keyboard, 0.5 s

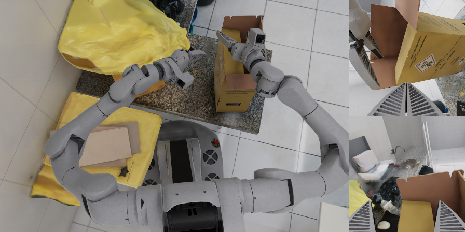R 218 977 706, -20 45 87, 97 24 10, 119. L 97 1006 630, 70 44 56, -35 90 -27, 0. Camera 1442, -2 94 34, 100 2 0

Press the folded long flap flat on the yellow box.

R> a2 f13 w2
